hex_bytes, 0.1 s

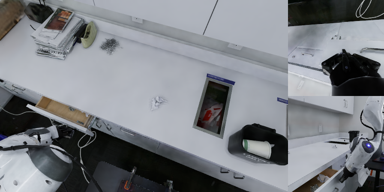R -434 982 238, 42 83 37, -84 21 50, 0. Camera 867, 0 90 43, 100 1 0

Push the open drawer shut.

78881D85881E7CF813FFF
